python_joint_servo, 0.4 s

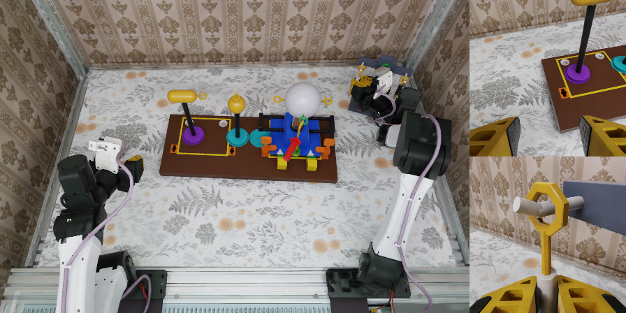R joints -16 134 72 61 -49 0, 568 -342 120, 84 54 -1, 54 -84 -1, 10. L joints 11 36 29 -21 23 12, 266 288 201, 87 -24 -43, -26 -97 0, 43. Camera -171 2 959, 50 3 -87, 0 -100 -3
right.servo_j([-0.286, 2.332, 1.261, 1.065, -0.862, -0.006])
right.gripper.move(0.010)
left.servo_j([0.198, 0.624, 0.513, -0.368, 0.408, 0.210])
left.gripper.move(0.043)

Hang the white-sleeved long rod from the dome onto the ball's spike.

right.servo_j([-0.285, 2.339, 1.274, 1.047, -0.865, -0.001])
right.gripper.move(0.000)
left.gripper.move(0.044)
